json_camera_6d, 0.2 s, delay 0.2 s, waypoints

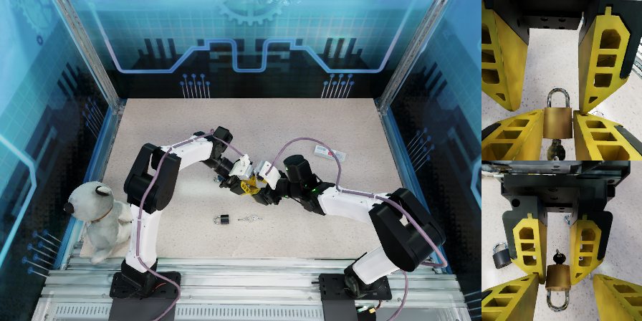R 53 84 943, -74 1 68, 43 -76 48, 45. L 33 90 957, 77 60 22, -43 74 -51, 23. Camera 938, -1 -55 -83
{"right": {"position": [0.053, 0.084, 0.943], "rotation": [-0.518, -0.650, -0.557, 0.435, -0.760, 0.483], "gripper": 0.045}, "left": {"position": [0.033, 0.090, 0.957], "rotation": [0.470, -0.299, -0.831, -0.430, 0.744, -0.511], "gripper": 0.023}}

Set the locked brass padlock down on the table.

{"right": {"position": [0.062, 0.100, 0.946], "rotation": [-0.562, -0.657, -0.502, 0.436, -0.751, 0.495], "gripper": 0.045}, "left": {"position": [0.035, 0.090, 0.953], "rotation": [0.457, -0.317, -0.831, -0.426, 0.742, -0.517], "gripper": 0.000}}
